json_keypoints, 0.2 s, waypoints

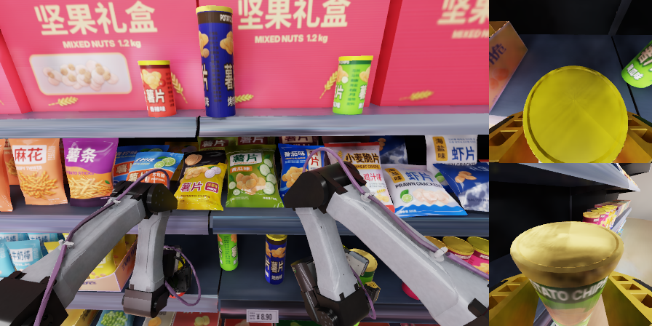R 317 -275 -141, 64 -74 -18, -76 -65 1, 69. L 408 263 -256, 82 11 -57, 11 -99 -4, 63. Camera -132 -6 385, 91 5 -40, 4 -100 -2
{"right": {"points": [239.5, -185.4, -119.4, 350.2, -245.7, -141.3, 283.0, -303.8, -140.8]}, "left": {"points": [310.1, 250.0, -187.7, 412.4, 222.0, -257.5, 403.5, 304.2, -254.4]}}

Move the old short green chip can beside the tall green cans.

{"right": {"points": [239.5, -185.3, -119.4, 346.3, -249.0, -141.2, 287.0, -300.4, -140.7]}, "left": {"points": [311.5, 215.9, -167.1, 420.0, 195.0, -226.0, 410.1, 266.3, -225.6]}}
